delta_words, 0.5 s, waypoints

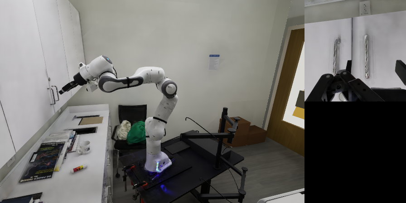R -547 219 920, -83 56 -3, 3 0 -100, 74. Camera 857, 0 29 96, 100 0 0

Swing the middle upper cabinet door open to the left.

R left 51 down 4 away 2 tipaway 0 close 38
